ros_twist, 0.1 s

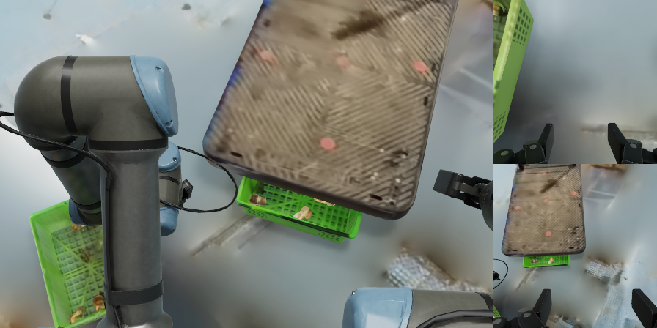R 379 -288 852, 51 1 -86, -1 -100 -1, 88. L 450 281 171, -2 8 -100, 87 -49 -6, 62. Camera 2 -98 1484, 44 16 -88, 34 -94 0

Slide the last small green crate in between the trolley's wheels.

right_twist: {linear: {x: 0.000, y: 0.000, z: 0.000}, angular: {x: 0.00, y: 0.00, z: 0.00}}
right_gripper: {position: 0.088}
left_twist: {linear: {x: -0.112, y: 0.231, z: -0.018}, angular: {x: 0.13, y: 0.11, z: -0.59}}
left_gripper: {position: 0.062}
